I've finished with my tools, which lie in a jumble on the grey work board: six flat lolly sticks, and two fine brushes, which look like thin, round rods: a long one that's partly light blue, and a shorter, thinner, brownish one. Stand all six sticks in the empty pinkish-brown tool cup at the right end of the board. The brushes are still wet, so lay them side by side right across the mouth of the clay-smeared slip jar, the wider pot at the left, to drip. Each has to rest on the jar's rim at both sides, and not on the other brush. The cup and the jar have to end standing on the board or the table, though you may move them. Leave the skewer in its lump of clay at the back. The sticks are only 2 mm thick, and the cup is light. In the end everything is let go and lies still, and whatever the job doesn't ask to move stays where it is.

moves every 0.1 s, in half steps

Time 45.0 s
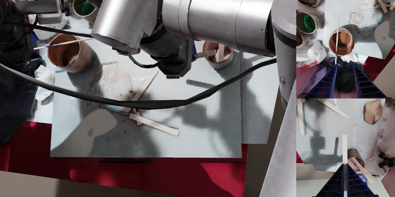C573 R477687306511599500502500600007e517592276 L396677311500600500523500403040e353582272

R531476518501464480493e490490507
R531476518503466480493e494492506
R523478513503466482493
R521478515503464482493
R521478513505464482493
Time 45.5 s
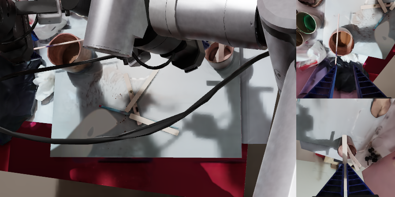C573 R484682310527596508471500596007e515589278 L396677311500600500523500403040e353582272

R521480511507466482493
R518484509507466482493
R516484509509466482493
R514486509511466483493
R512488507509464484493
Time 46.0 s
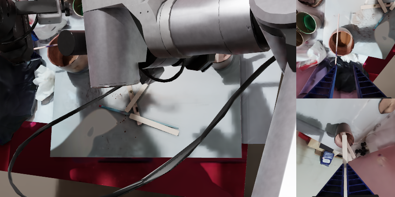C573 R488678312536590526443499582007e516586279 L396677311500600500523500403040e353582272

R506494500505478490493
R504496500502494496493
hold
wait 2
R508500508504500494493
R515502515511500487493
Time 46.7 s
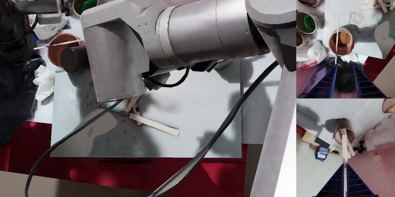C573 R489677314539586531438500578007e514587279 L396677311500600500523500403040e353582272

R519514515513500485493
R517524511511500485493
R512542503507502486493
R502556500507502490493
R500560496
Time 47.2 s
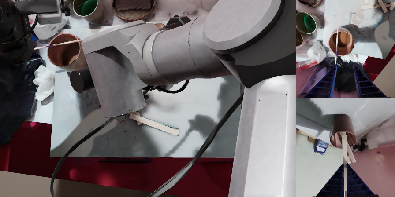C573 R491687316548579538438500578007e506594277 L396677311500600500523500403040e353582272

R500558494
R502536498500500500514
R504516498500500500514
R500502500500500500511e506512492
R498496498e508510492
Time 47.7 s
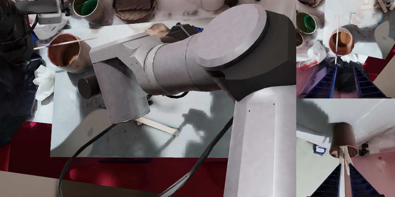C573 R491693315548579539438500578020e503599274 L396677311500600500523500403040e353582272

R479490481496508506500
R460486470493512510500
R442492463491514512500
R438498461491514512500
R453500471493512510500
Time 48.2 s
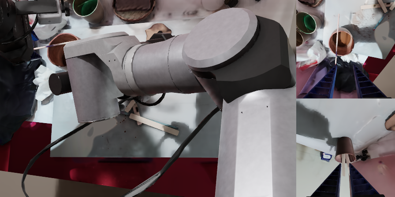C573 R480691307545585529446500584020e499600273 L396677311500600500523500403040e353582272

R456506470493514512500
R448510463493520516500
R458508470493514512500
R461510472493516514500e482496501
R450514463491524520500e482496499
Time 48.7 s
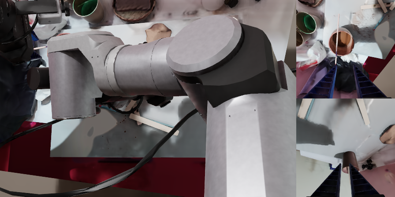C573 R468694298537591516460500592020e495601272 L396677311500600500523500403040e353582272

R465506482495514512500
R467508480495516514500
R456516470493524522500
R446518463493528526500
R452518465493530526500
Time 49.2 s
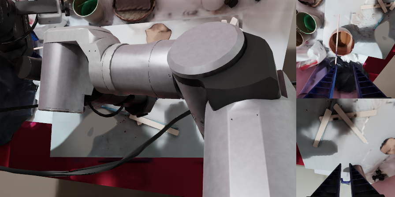C573 R457697291523597505480499598020e494603270 L396677311500600500523500403040e353582272

R454516467494530528500
R457516472496530528500
R459514474499526526500
R463514476499526526500
R465512476499526526500
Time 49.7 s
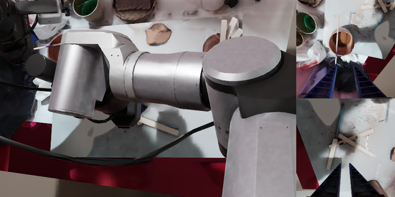C573 R447701285500600501506499600020e501607267 L396677311500600500523500403040e353582272

R471510478501526524500
R481506487501514516500e522504495
R485506489501512514500e520502497
R484504491503516514500
R487506487501512512500
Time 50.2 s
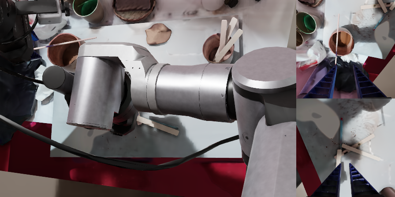C573 R442703282485599504522500598020e508610265 L396677311500600500523500403040e353582272

R487504489501510510500
R488504493501512510500
R488504491501512512500
R492502496502508508500
R492502494502508508500
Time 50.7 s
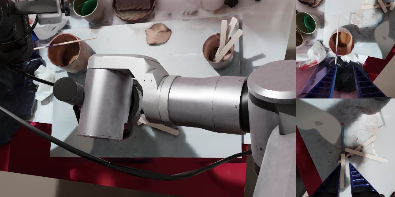C573 R440704280478597507530500595020e511613262 L396677311500600500523500403040e353582272

R490502495503512510500
R494504494502508508500
R496500496
hold
hold
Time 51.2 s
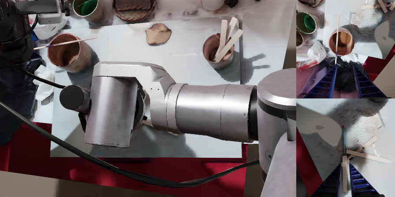C573 R438704279474596509534500594020e513614260 L396677311500600500523500403040e353582272

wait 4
R498514500
R498526500500502500500
R500532496
R502534496
R502526498
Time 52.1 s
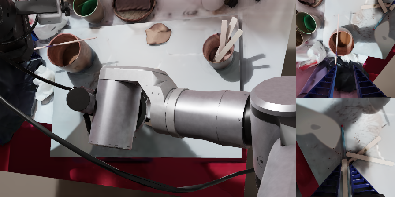C573 R438710279474596510536500593020e512616258 L396677311500600500523500403040e353582272

R502518498
R500510498
R500508498
R500504498500500498479
R500502498500500498479
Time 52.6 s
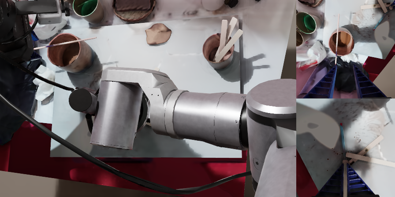C573 R438712279474596510536500593009e511616257 L396677311500600500523500403040e353582272

R500502498500500500491
R502502498500500500491
R502502498500498500491
hold
hold
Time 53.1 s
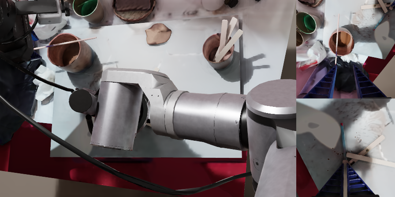C573 R438712279474596510535500594009e511616257 L396677311500600500523500403040e353582272

R500490500
R500478500
R504460506504514508491
R507448514509530519491
R523448521509534521491
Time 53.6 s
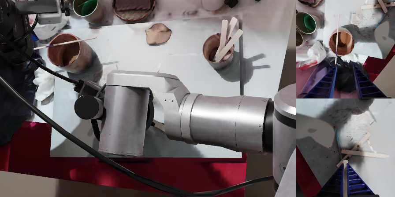C573 R441704281469594518548499588009e519616255 L396677311500600500523500403040e353582272

R533450526509532521491
R542454538513532519491
R542460536513530519491
R525474521507518512491
R529476524507520510491
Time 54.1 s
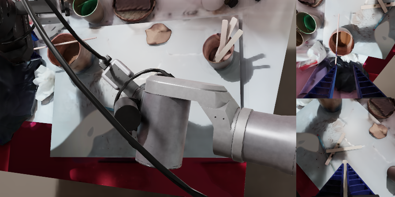C573 R451695289463586534568500573009e534615247 L396677311500600500523500403040e353582272

R538466536513528515491
R531478526510520509491
R527478523510518509491
R540468536513528513491
R533478524510520509491
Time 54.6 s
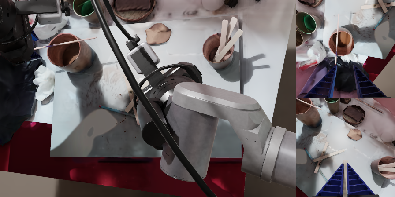C573 R461689297465579551582500557009e541615238 L396677311500600500523500403040e353582272

R529476524512520509491
R540468536515528511491
R533478524510520507491
R529476526512520507491
R540466536518528507491
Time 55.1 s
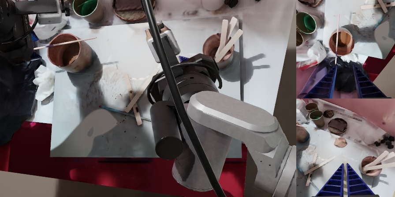C573 R470682305473569567592499538009e543616229 L396677311500600500523500403040e353582272

R529478522510518505491
R523476519512520507492
R534466530520530507491e477524449
R533468524520534505492e463532442
R531468520520534505492
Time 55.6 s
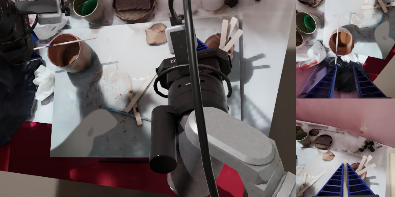C573 R478674312488557582599499515009e538621219 L396677311500600500523500403040e353582272

R523472515520534503492
R519478511520534501492
R508490504510518503492
hold
hold
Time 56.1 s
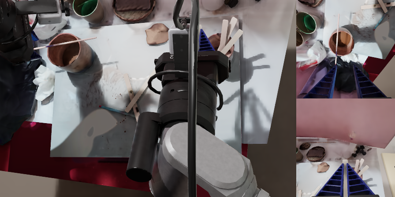C573 R481671313502548588600500497009e530626213 L396677311500600500523500403040e353582272

hold
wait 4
R513496515510500499492
R529494528520500499492
R538500530522502497492
R536500530522502497492
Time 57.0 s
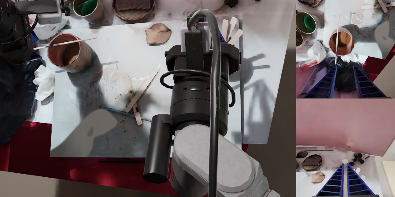C573 R486668319503534594600501497009e531625212 L396677311500600500523500403040e353582272

R521512523520500499492
R509524515518500499492
R502546502512500499492
R500562494508500498492
R500564492
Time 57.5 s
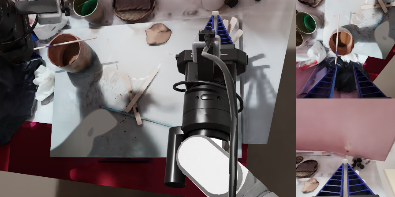C573 R488677321503521598600501496009e527627212 L396677311500600500523500403040e353582272

R498560492
R498536496500498498514
R498518498498500498513
R498502498500500500510
R498494496
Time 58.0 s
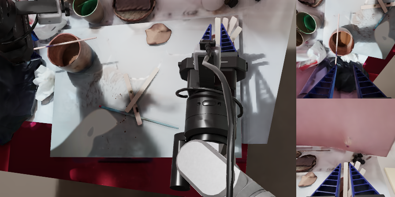C573 R488683320503522598600500497020e526627213 L396677311500600500523500403040e353582272

R499476478490500499529
R498462462480500501529
R494430460474500505517
R496414462468500504500
R493418476474500505500e523488491
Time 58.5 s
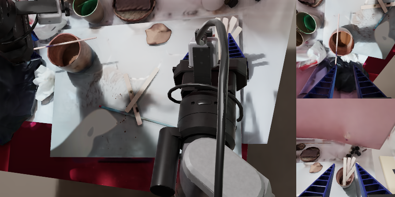C573 R488671311503544590600499497049e533624206 L396677311500600500523500403040e353582272

R495436484478500503500e510496507
R500468492488502503500
R500482504
hold
hold
hold
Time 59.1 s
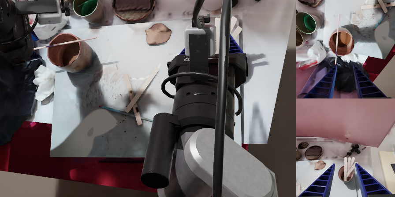C573 R488665309502551586600500497049e534623207 L396677311500600500523500403040e353582272

R488504497494486500471
R476508493488472499471
R466512494488466497483
R460520494488466495500
R458528490488464495500
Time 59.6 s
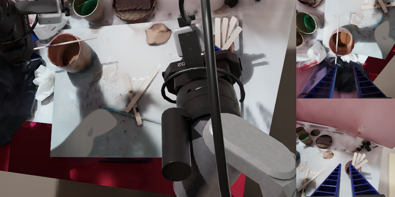C573 R480670307482560578597500523021e543618214 L396677311500600500523500403040e353582272

R460532490488464493500
R464534490486466491500
R464532492488466493500
R466530492488464491500
R468532490489464489500
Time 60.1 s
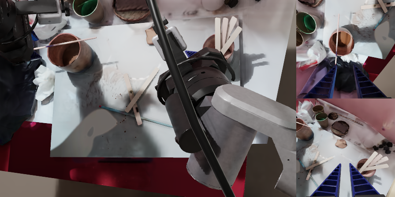C573 R470678304463570561585499553021e548612228 L396677311500600500523500403040e353582272

R468528494491464489500e501482556
R470532492491464489500
R472530494493466490500
R474530495493466488500
R474528495493464486500
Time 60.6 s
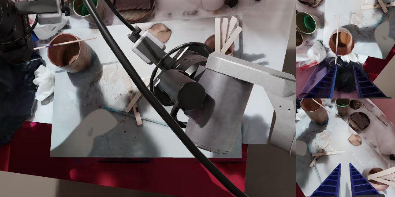C573 R462686301454579541563497577021e547607243 L396677311500600500523500403040e353582272

R474526495493464486500
R476526495495464486500
R476526495495464486500
R478524495497464484500
R478522497499464484500
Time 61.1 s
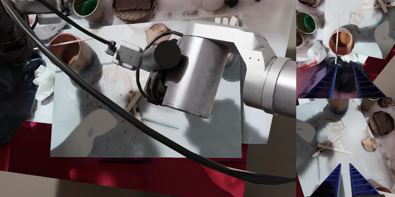C573 R456692299455587521534495594021e539603258 L396677311500600500523500403040e353582272

R480522495499464484500
R482522497499464484500
R484522495499466484500
R484520497501466484500e453502523
R486518495503464484500e453504519
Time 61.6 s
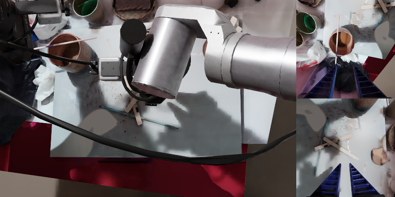C573 R451697297463593507500493600021e527601267 L396677311500600500523500403040e353582272

R484516497503464484500
R486516497503464484500
R486516497505466484500
R490514497507466484500
R488512495507464486500
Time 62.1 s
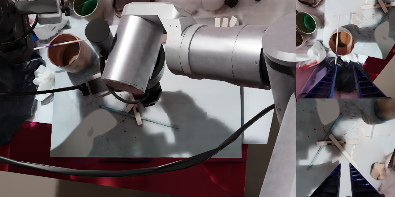C573 R447701296474597501467491594021e516601271 L396677311500600500523500403040e353582272

R490512497507464486500
R490512497509464486500
R496506500506480492500
R496504500506480492500
R494506500509468490500
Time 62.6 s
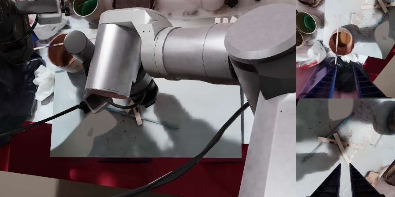C573 R444703295483599501443489581021e508600273 L396677311500600500523500403040e353582272

R494504498504478494500
R500506500506480492500
R496506500511470491500
R492506496513464491500
R496504498513464491500
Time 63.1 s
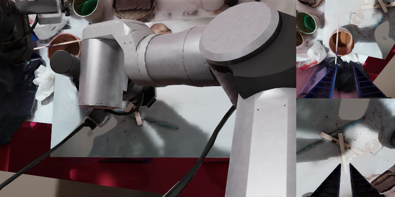C573 R443704295489599506423488563021e504599274 L396677311500600500523500403040e353582272

R496502498506478494500e483486509
R498500500502494498500e490488507
hold
hold
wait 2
R498518498500496500500
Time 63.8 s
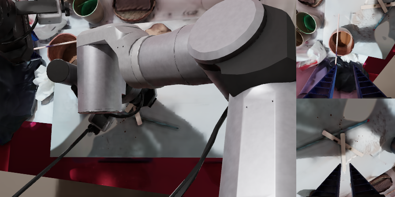C573 R442704295490599507419488558021e501598275 L396677311500600500523500403040e353582272

R494538496
R498542496
R502536498
R504524500e486502497
R504518498e488498499
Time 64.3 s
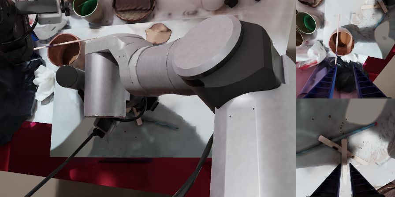C573 R442712294490599507419488557021e498601272 L396677311500600500523500403040e353582272

R502510504
R502506500
R500504498500498500479
R500504498500498500479
R500502498500500500491
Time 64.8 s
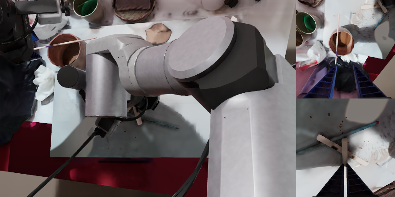C573 R442713295490599507418488556007e497601272 L396677311500600500523500403040e353582272

R502502498500500500493
R502502498500500500493
R502502498500500500493
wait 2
R502490498
R502480498
